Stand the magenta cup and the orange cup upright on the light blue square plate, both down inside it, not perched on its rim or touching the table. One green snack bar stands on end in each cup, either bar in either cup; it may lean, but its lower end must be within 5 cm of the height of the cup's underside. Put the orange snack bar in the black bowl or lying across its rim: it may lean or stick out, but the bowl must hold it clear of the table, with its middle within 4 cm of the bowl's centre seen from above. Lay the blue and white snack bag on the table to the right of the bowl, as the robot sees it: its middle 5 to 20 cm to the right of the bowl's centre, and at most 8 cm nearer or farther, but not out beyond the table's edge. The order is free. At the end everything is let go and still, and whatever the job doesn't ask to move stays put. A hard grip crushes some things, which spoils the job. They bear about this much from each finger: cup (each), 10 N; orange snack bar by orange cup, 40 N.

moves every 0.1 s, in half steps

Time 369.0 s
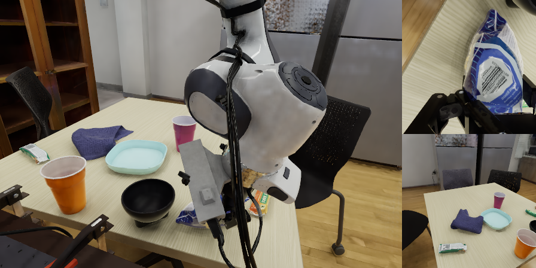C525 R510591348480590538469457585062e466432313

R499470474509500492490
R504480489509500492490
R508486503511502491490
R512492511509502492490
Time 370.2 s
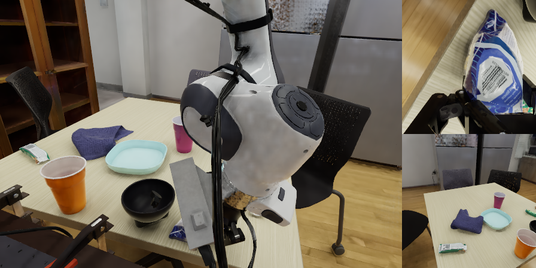C525 R507596343480590540468456584062e468435313

R525494520506504492526
R527494519506502492526
R527494519506502492526
R523492515505502493519
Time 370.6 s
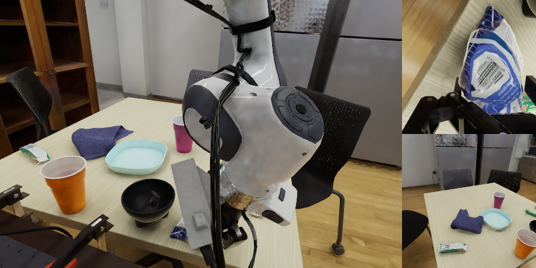C525 R508597345481589541468455583081e469435313

R518490508503502495511
R511490504
R504492499
R499494498
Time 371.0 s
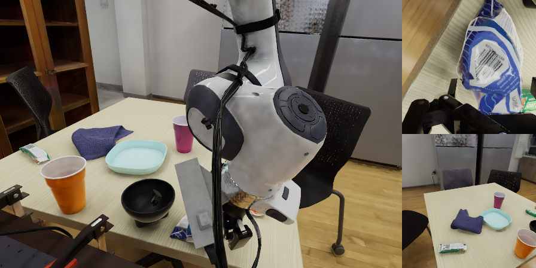C525 R510596345483589543468454583088e469436313

R497494500
R496494498
R496494498
R496494498
R496494498
R496494498
R496494498
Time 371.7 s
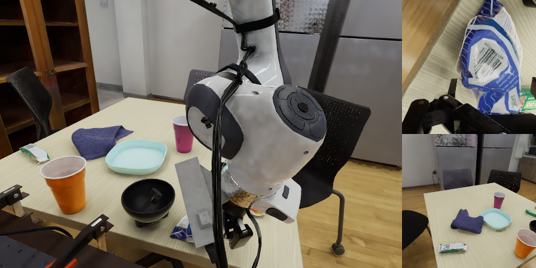C525 R510596346483589542467454583088e469435313

R495496497
R496498498
R496500498
hold
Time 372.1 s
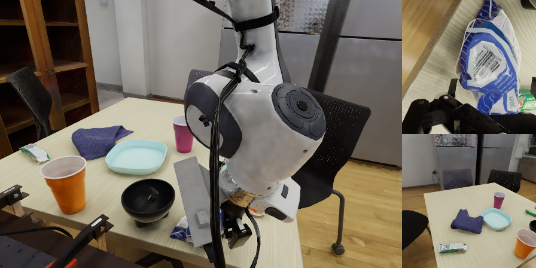C525 R510595345483589543467454583088e469435312

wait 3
R505480490
R508460482
R512434468499498498500
R516412457497494500500
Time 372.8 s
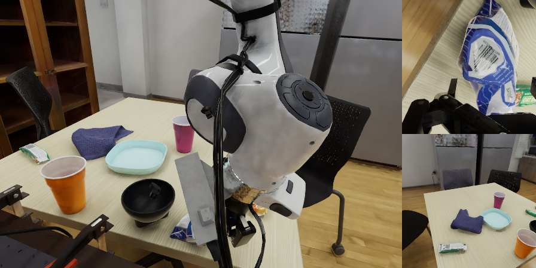C525 R512591343484589542466455583088e467432310

R524404464490482498500
R527404477485472497500
R538430507480464496500
R544458536478460493500
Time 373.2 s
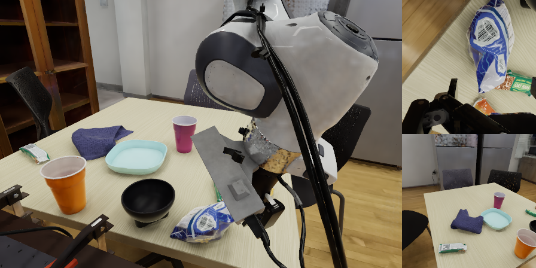C525 R518578340483593534453462580088e461425307

R552492558477458491480
R562516566475456490480
R567534566474456488484
R575548563473456487493
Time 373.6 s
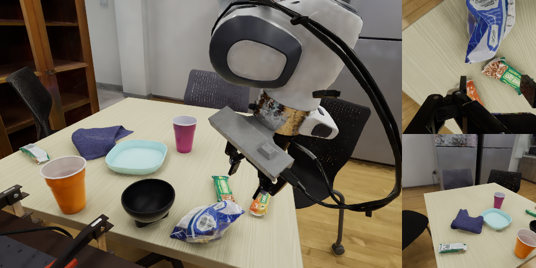C525 R525575350485596522433474570068e459427312

R576556561474456485500
R578558560474456485500
R564550540480468488500
R560548536481472487500
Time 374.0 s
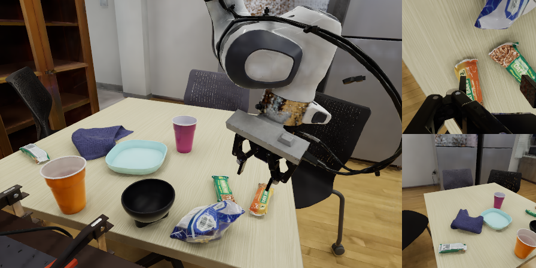C525 R532580359489599512419484556068e461434320

R554544530482474489500
R553540528483474486500
R548536525485478489500
R541536520485480489500
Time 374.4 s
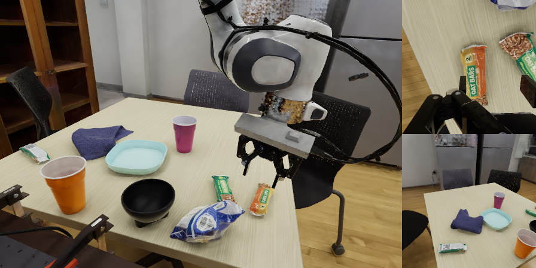C525 R537583364493599507413490548068e463438324

R537536516487482490500
R533536511488482489500
R532534510489484491500
R531534508489484491500
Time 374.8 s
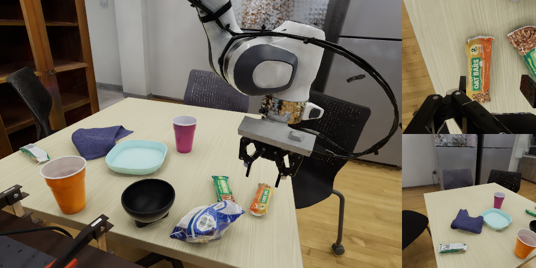C525 R540585366496600505410494543068e463441327

R529532509488484492500
R529532509488484492500
R524528506489486493500
R520526502490490495500
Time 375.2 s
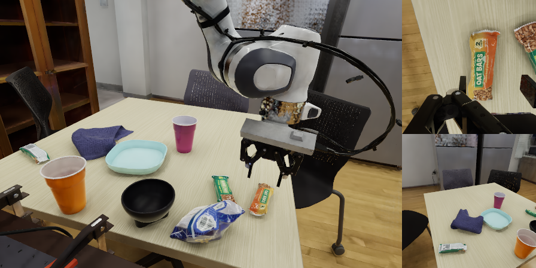C525 R541586368498600504408497539068e463443328

R519522497492492497500
R517520496492492497500
R516520494492492497500
R515520495492494497500
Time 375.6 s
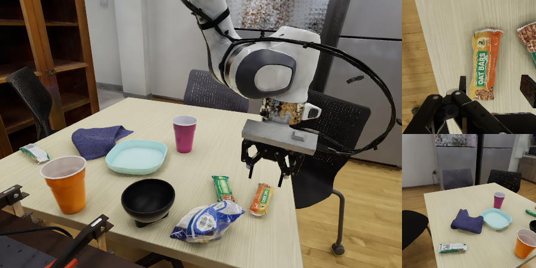C525 R542587368499600503408498538068e464444329

R512520495493494498500
R507516499496496498500
R503508500
hold
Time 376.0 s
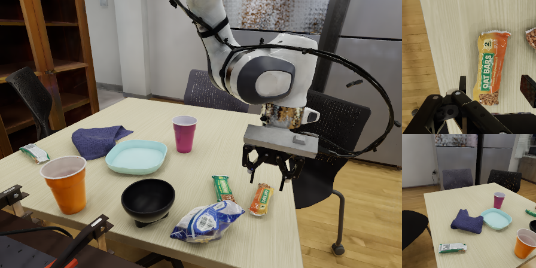C525 R544590368500600500407500536068e464447331

R500496500
R499494498
R499494498
R496496498
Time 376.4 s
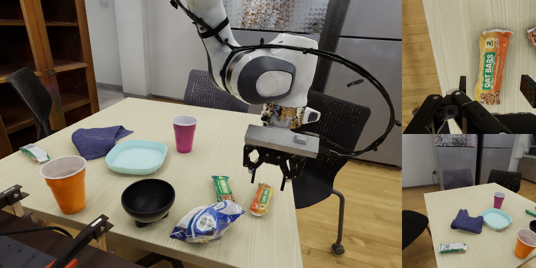C525 R544589368500600500407500536068e464447331

R496496498
R496496498
R496496498
R496496498
R496496498
R493518501498508501500
R491536502498512501500
R490550503500516503500
R491560505501514502500
R495560510503512500500
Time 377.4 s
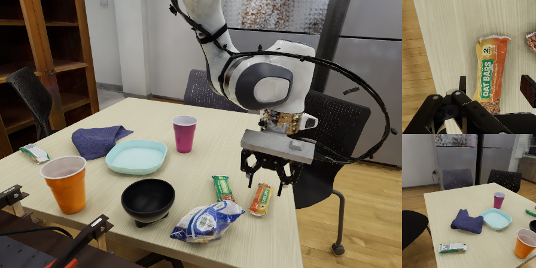C525 R542593367499600499408500539068e464449332

R503554513502512499500
R507546515504510499500
R510540518504510499500
R510538518504510499500
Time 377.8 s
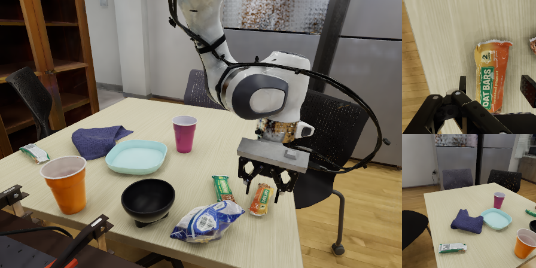C525 R541598366499600498408500540068e465452333

R510538518504510499500
R509536516504510499500
R509532516504508499500
R510528515504508499500
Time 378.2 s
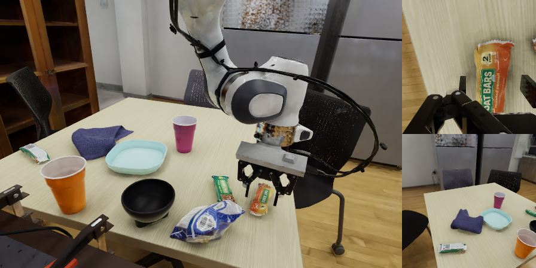C525 R541600367499600497409500541068e466454334

R510524515506508498500
R510520515506508498500
R507520515506508500460
R506520513506508500460
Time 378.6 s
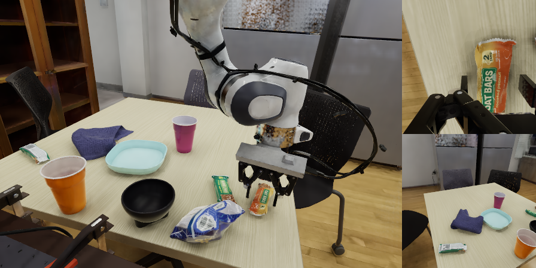C525 R542601367499600498409500542060e466455334

R506518510504506499460
R506514508502504499460
R504508505502502499460
R501504504500502500462
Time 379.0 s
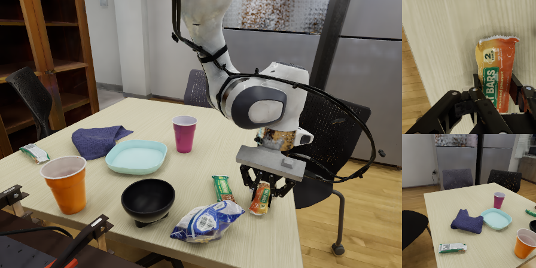C525 R543603368500600500410500544038e467456334

R498504501500500500462
R497504500500500500462
R497504500
R497504500
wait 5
R497482500
R499460498
R485422495494488502490
R471382491491476505490
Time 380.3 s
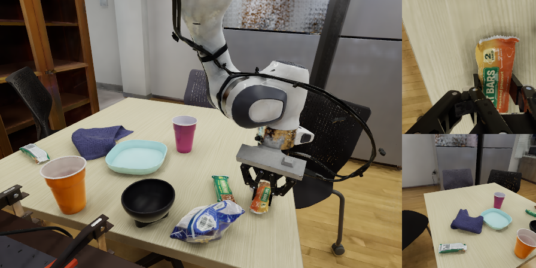C525 R543601369500600500410500543038e466455333

R434362478485462507490
R397356459481454508490
R403386454484464506490
R394412446484466506490
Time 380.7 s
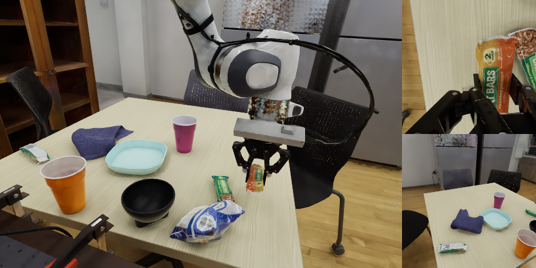C525 R537588370499600495404501528037e460445332

R393432439484466506490
R390440433482464507490
R415446444485472505490
R415446447487472503490
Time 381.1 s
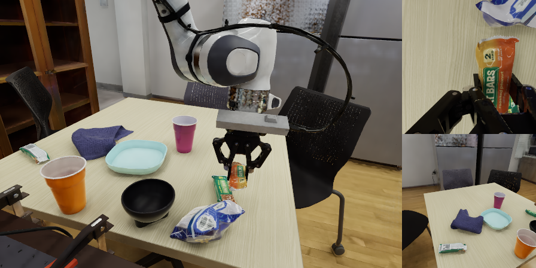C525 R523584366498599488401500513037e453436330

R412448446488470502490
R401448445487466500490
R422452451490474501490
R417456452490472501490
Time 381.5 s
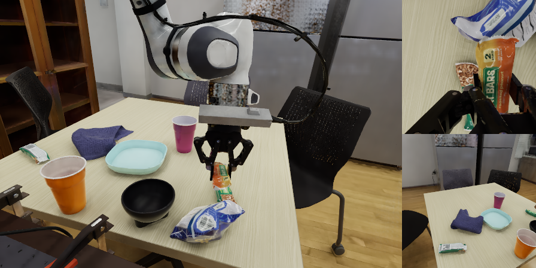C525 R513582363499599483400499501037e447432329

R413458451489470499490
R405460447487466498490
R424462454493474498490
R420464455493476498490
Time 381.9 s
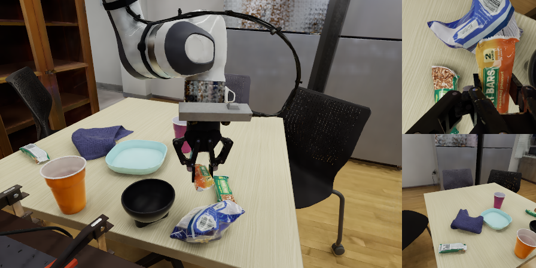C525 R501581359502597477401499485037e441427328

R416466454492474497490
R406468449489472496490
R424468457492478497490
R420472458493478498490
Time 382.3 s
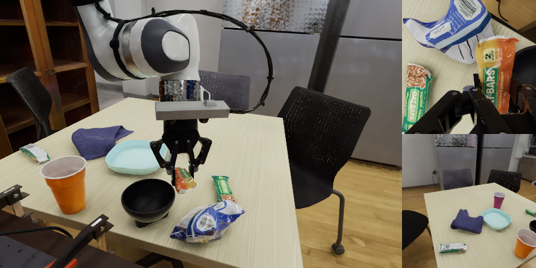C525 R491580356506596473403499474037e436424326

R418474457493476495490
R412476452492472497490
R428476459495480497490
R436486462496482498490
